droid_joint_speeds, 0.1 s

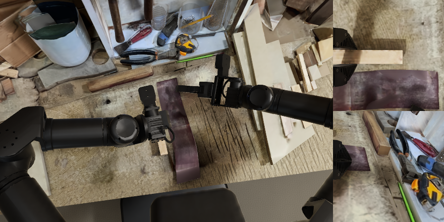R joints -83 -55 113 -105 -141 5 -8, 495 -63 28, 37 66 -65, 4 -71 -70, 0. L joints 87 144 69 -124 162 -9 74, 352 37 36, 8 1 -100, 10 -100 0, 26. Camera 153 32 993, 26 -3 -96, -13 -99 0

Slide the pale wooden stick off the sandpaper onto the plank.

[-0.02, -0.03, -0.01, -0.02, -0.01, 0.02, -0.02, 1.00, 0.00, -0.07, -0.03, -0.04, -0.03, 0.02, -0.01, 1.00]
